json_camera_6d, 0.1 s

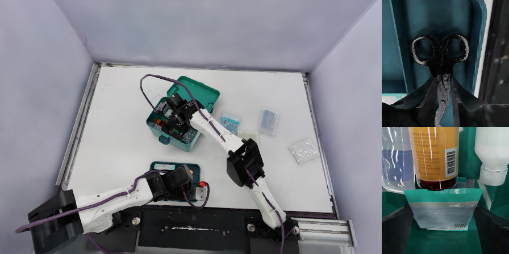R -39 15 888, -30 23 93, 48 -81 35, 74. L -58 264 797, 36 39 85, -4 91 -41, 19. Camera 866, 0 -39 -92
{"right": {"position": [-0.039, 0.015, 0.888], "rotation": [-0.827, -0.547, -0.133, 0.477, -0.807, 0.349], "gripper": 0.074}, "left": {"position": [-0.058, 0.264, 0.797], "rotation": [0.932, -0.109, -0.347, -0.044, 0.913, -0.406], "gripper": 0.019}}

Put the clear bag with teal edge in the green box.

{"right": {"position": [-0.037, 0.018, 0.893], "rotation": [-0.836, -0.538, -0.114, 0.473, -0.809, 0.350], "gripper": 0.064}, "left": {"position": [-0.054, 0.260, 0.794], "rotation": [0.928, -0.109, -0.355, -0.045, 0.916, -0.398], "gripper": 0.005}}
